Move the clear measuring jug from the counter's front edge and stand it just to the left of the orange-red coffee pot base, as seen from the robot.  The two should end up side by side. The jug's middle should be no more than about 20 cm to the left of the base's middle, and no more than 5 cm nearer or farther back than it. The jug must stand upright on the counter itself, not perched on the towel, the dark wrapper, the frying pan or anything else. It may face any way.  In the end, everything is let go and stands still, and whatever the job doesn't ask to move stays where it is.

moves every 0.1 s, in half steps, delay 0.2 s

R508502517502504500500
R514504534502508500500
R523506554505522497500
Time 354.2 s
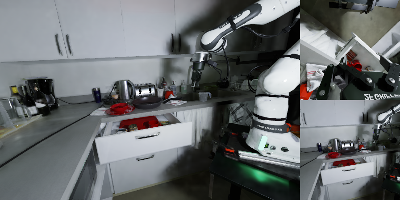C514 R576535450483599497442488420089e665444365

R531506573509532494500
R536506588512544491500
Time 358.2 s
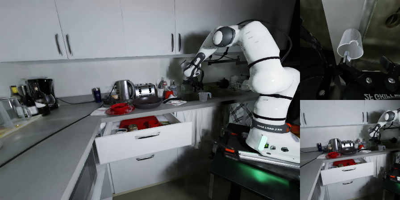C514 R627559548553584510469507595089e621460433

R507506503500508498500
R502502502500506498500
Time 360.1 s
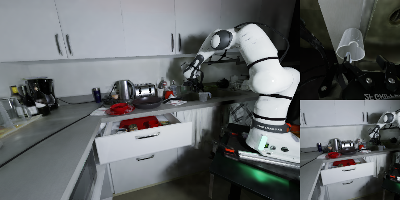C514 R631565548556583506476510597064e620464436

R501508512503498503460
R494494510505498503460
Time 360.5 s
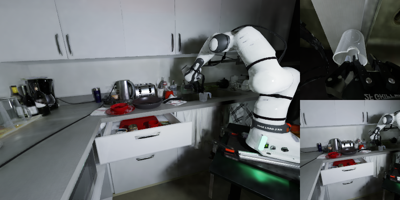C514 R633569549556583505476510597023e620466438

R497500503503498503487
R497500503503498503493
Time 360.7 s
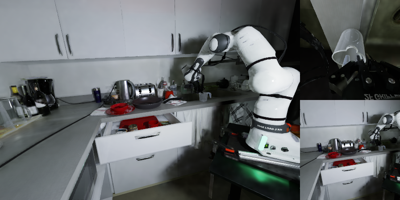C514 R633569550556583506476509597007e620466438

R497500503503498503493
R497500503503498503493
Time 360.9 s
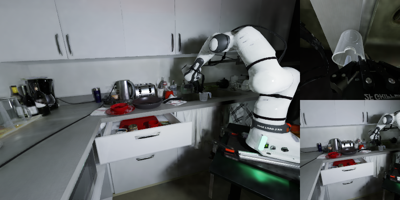C514 R633569550556583506476509597007e620466438

R496482499501496504493
R495462497500492502493
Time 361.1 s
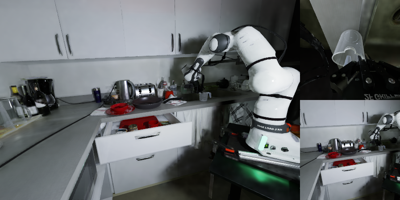C514 R632569550556583506476509597007e620466438

R487436495500480502493
R478414493498468502493
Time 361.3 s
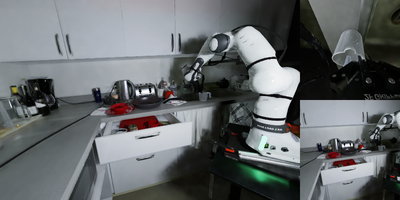C514 R632568551555583507476508597007e620466438

R462398488498456500493
R451390482498446498493
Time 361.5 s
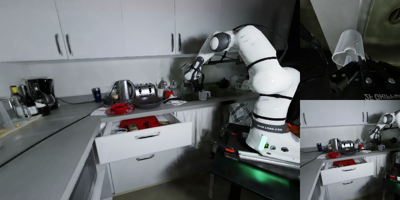C514 R630563552553584510471507595007e620463436

R432396479499440496493
R419404477499438494493
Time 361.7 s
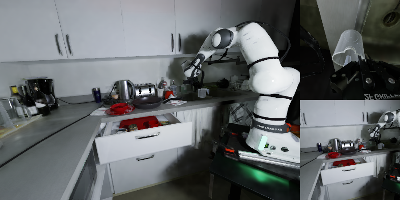C514 R626555552551584516460506592007e621460432

R415424476499442494493
R417442480499446494493
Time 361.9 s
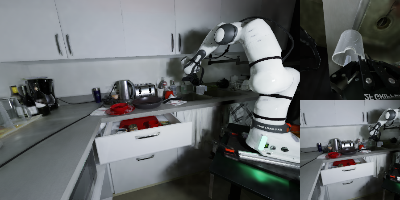C514 R620547552548585524448506585007e622456427

R432458482499454494493
R434466488499456494493
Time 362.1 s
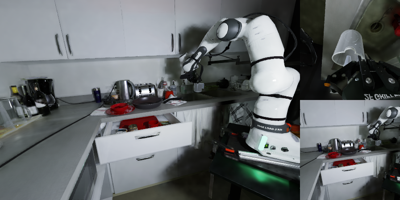C514 R612542551544585530437506577007e622453423

R430470491498454492493
R435472492500458492493
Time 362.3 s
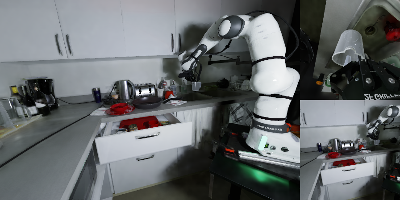C514 R606539551541585534430506571007e622452421

R428474492500456492493
R424476491501454494493
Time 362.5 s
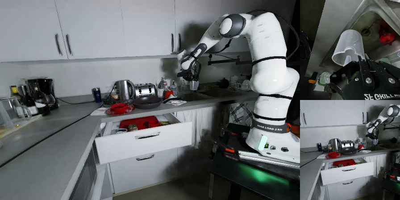C514 R598537551537585539422506562007e622451420

R432478491501458494493
R428480492501456494493
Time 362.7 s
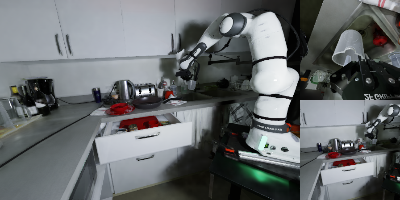C514 R593536551534585541417506556007e621451419

R424482492501456494493
R433486493501458494493
